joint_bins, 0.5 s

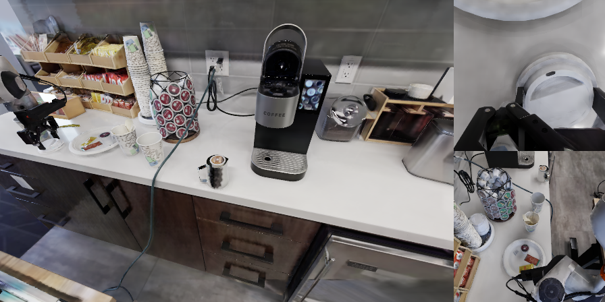R joints 16 32 20 -118 -21 147 -55, 473 351 21, 1 0 -100, -97 -26 -1, 75. Camera 68 -581 473, 76 24 -60, 29 -96 -1

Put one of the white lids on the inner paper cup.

119 106 140 125 140 110 120 215
